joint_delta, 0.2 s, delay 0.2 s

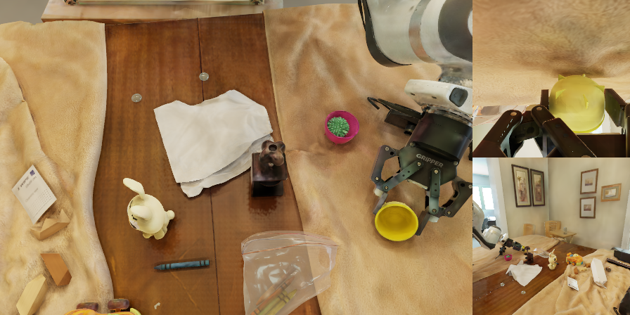R joints 51 61 -7 -74 -71 122 126, 663 433 35, 76 -43 -49, 49 87 1, 61. Camera 818 189 545, -45 -1 -89, -1 100 0

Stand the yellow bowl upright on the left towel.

R508502496503504495494515
